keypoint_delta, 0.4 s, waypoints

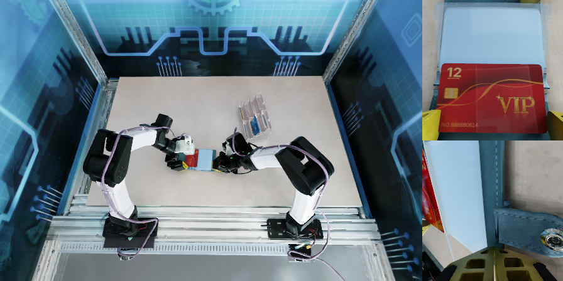R 3 941 405, -69 72 7, 71 70 -6, 0. L -116 930 450, 59 80 -4, -7 0 -100, 84. Camera 953, -1 87 50, 100 1 0

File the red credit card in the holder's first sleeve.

R503503499503504496503504495 L492513502517485509517485487
